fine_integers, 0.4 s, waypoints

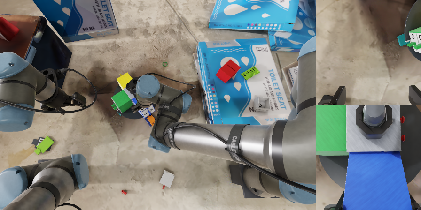R 344 67 178, 16 11 -98, 58 -82 0, 73. L 282 355 291, -5 -9 -99, 25 -97 8, 87. Camera 75 7 945, 33 -1 -94, -1 -100 1
34390,6652,17819,-29252,-9317,-2822,7305,28199,35547,29092,30288,3793,-955,8689

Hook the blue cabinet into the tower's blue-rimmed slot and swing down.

34319,6618,17566,-28922,-9212,-3807,3216,28202,35530,29064,30293,3795,-955,8755
